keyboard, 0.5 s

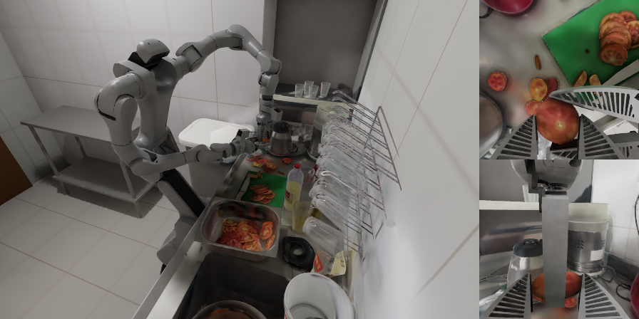R 141 664 1160, 75 17 64, 65 -1 -76, 69. L 144 656 1163, 0 100 0, -76 1 -65, 60. Camera 878, 0 56 83, 100 0 0

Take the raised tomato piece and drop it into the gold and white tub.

R> a1 f3 x6 L> a1 f1 z15
